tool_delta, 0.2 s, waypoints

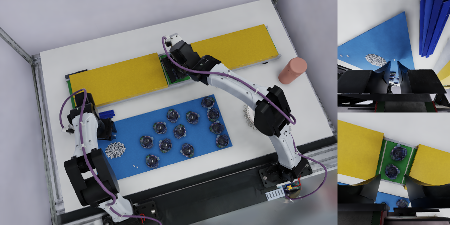R 39 972 479, -33 77 54, 85 0 52, 75. L -223 1028 225, 1 100 -2, 6 2 100, 21. Camera 1052, 0 96 29, 100 0 0

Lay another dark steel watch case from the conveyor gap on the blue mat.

R498498505483500520501 L501501506501500500501
